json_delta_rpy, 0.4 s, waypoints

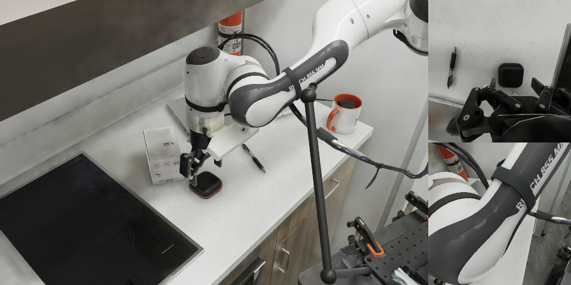R 501 367 57, 0 0 -100, -28 96 0, 83. Camera -166 723 812, 66 -38 -65, -50 -87 0

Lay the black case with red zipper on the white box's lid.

{"arm": {"position": {"x": 1.7, "y": -0.4, "z": -49.9}, "rotation": {"roll": -0.2, "pitch": 0.1, "yaw": 0.0}}}
